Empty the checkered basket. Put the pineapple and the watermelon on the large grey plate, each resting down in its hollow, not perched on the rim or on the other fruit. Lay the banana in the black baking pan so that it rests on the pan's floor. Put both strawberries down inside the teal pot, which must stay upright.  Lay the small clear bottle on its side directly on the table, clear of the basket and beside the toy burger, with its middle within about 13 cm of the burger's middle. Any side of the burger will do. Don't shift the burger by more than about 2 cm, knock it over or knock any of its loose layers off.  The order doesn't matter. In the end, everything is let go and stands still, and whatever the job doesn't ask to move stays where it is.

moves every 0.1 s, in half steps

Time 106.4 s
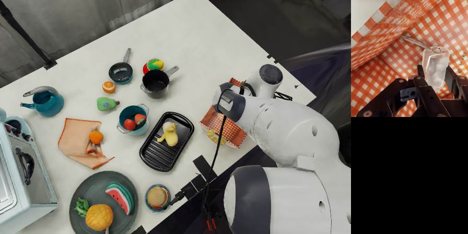C567 R570711348500599517403504475033e546578246

hold
R495470491
R488442484
R487398482
R485364478
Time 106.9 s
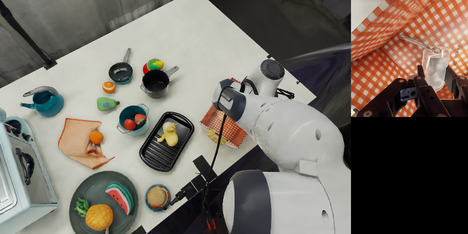C567 R569704349500599517404504474033e545575243

R486338470
R485328463
R460360427500518500490
R437396395500530500490
R406448360500546500490
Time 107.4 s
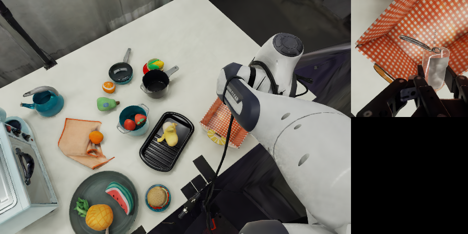C567 R563677343502599517402505482033e543562227

R387482337500554500490
R378504328502558500490
R378510328506558501490
R380510328508558501490
R382508331508558501490
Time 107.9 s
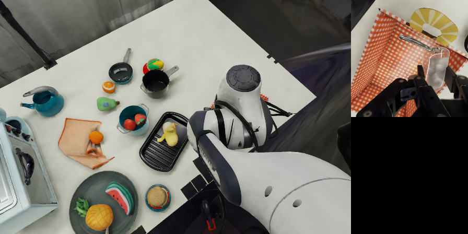C567 R541677316509599512402507517033e541553207

R381512335510560501490
R383516339510560501490
R386530341508558501490
R392540344508554501490
R403558354506544501490
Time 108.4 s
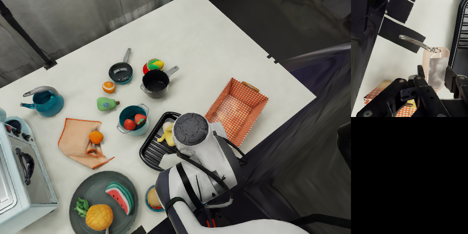C567 R518683288513599509414506550033e541551191

R409570363506534501490
R429570394508524501490
R447566419508518501490
R471544453506512501490
R485528478506508503490
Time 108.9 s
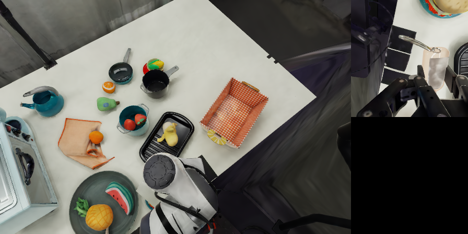C567 R507693270515599508421507561033e539551188

R491516493504504503490
R494510497
R494510497
R494510497
R496510497
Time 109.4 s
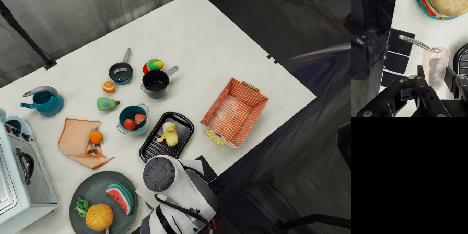C567 R506694270514599509422505562033e538551189

R499508496
R500506498
hold
hold
R504498503
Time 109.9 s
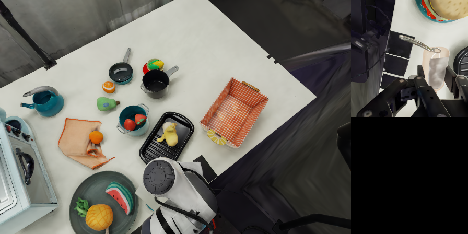C567 R506695270514599510422505562033e538551189

hold
hold
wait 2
R498526500
R498548500
R498552498
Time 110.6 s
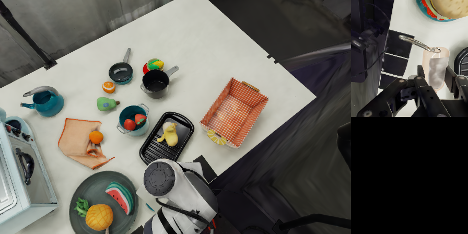C567 R506698270514598511421504562033e537551192

R497560495
R496556497
R496550501
R495544503
R495530505
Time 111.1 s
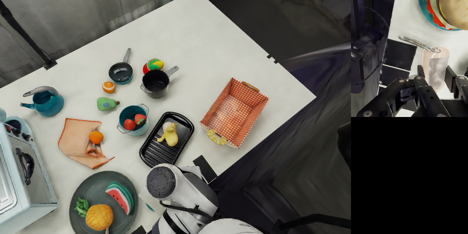C567 R506707268514599510421505562033e534552201

R495524507
R495520509
R494520511
R497522510
R497524510
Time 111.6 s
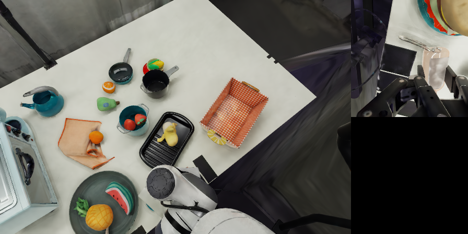C567 R505710268514599510421505562033e533554205

R499522510
R498516512500502500516
R500510512500502500516
R500506512500502500516
R502504512500502500509
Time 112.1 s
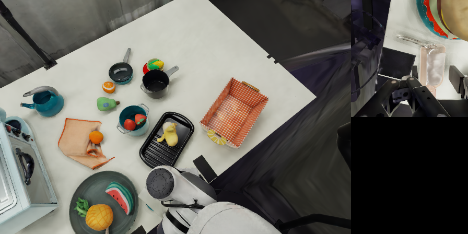C567 R505712268514599510421505562049e532554208

R502502512
R502504510
R501504506
R498502502
hold
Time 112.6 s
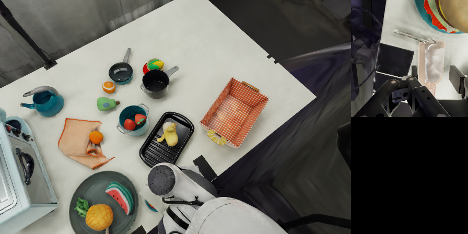C567 R506713270514599510422505562049e532555210

R496500497
R496498497
hold
hold
hold
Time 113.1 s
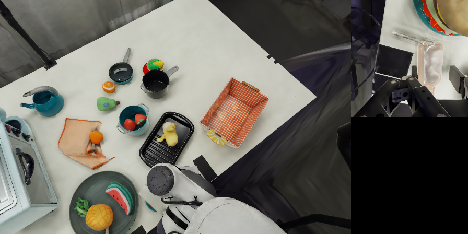C567 R505713270514599510422505562049e532555209

hold
hold
R502474498
R502448498
R502404498
R505368495
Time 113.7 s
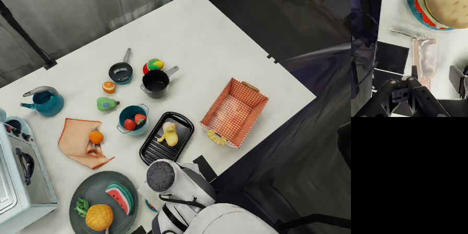C567 R504707271513599509423504564049e534554204

R508338489503494496500
R509324483503494496500
R511326479500494498500
R511336477
R511368479498494500500
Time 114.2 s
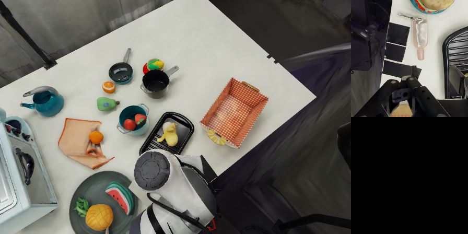C567 R504678272514598511423504564049e543551178

R511396481498494502500
R509440481496494501500
R507470483494496501500
R506490485492496499500
R504496484492496499500
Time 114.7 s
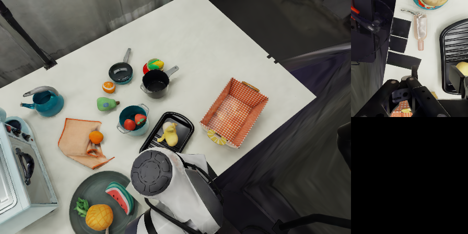C567 R505668271514598513423503564049e547552168

R504498486492496499500
R502496488494496501500
R501496492494496501500
R501494494
R502494498
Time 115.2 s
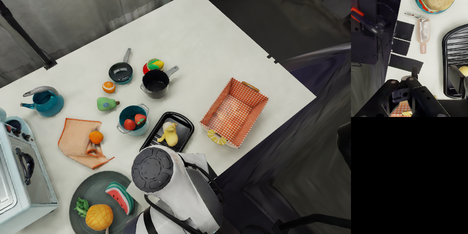C567 R505668270514599510422505562049e547552168

R504496501
hold
hold
hold
hold
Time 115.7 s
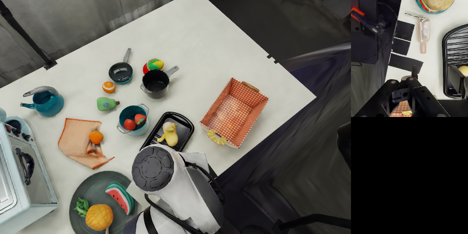C567 R505668270514599510422505562049e548553168

hold
hold
hold
hold
hold
